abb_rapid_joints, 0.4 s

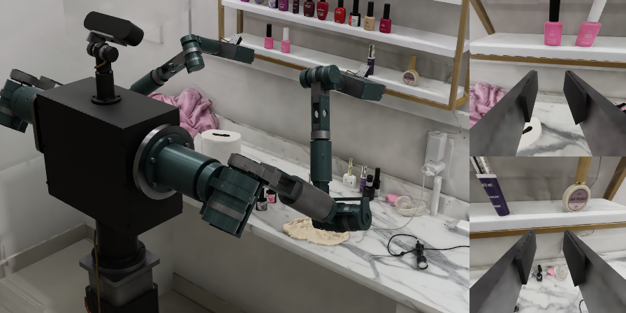R joints -39 80 72 -108 -4 87 23, 738 -281 391, 95 -12 -30, -12 -99 -1, 30. L joints -146 -96 145 -98 15 99 -54, 710 163 393, 92 7 -38, 8 -100 0, 29. Torso joints 56. Base. Head 0 37. Camera -888 -1242 1061, 67 61 -43, 67 -74 0
T_ROB_R: MoveAbsJ [-38.6,80.4,72.4,-107.8,-3.9,87.4,22.6], vmax, fine, tool0;
T_ROB_R: g_MoveTo 30.4;
T_ROB_L: MoveAbsJ [-145.6,-95.5,144.6,-98.2,15.4,98.6,-54.0], vmax, fine, tool0;
T_ROB_L: g_MoveTo 29.4;
Set_torso [56.1];
Set_base [0.0,0.0,0.0];
Set_head [0.0,37.2];

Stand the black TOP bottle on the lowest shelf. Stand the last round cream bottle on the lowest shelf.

T_ROB_R: MoveAbsJ [-39.4,80.8,70.0,-108.2,-6.2,87.5,24.9], vmax, fine, tool0;
T_ROB_R: g_MoveTo 29.0;
T_ROB_L: MoveAbsJ [-142.8,-93.9,146.1,-101.9,16.7,98.7,-54.4], vmax, fine, tool0;
Set_base [-0.1,0.0,0.0];
